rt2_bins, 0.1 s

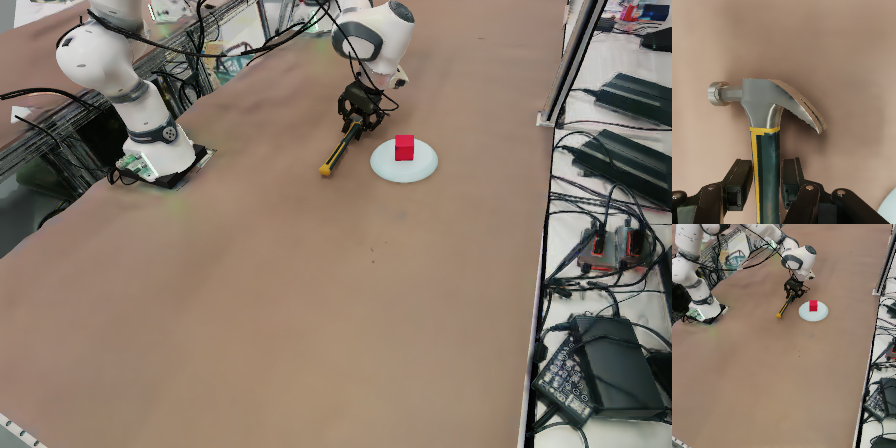R 460 287 24, -38 0 -92, 92 0 -38, 24. Camera 851 -533 646, -34 57 -75, 91 41 -11

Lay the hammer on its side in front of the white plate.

0 127 128 129 127 128 128 230
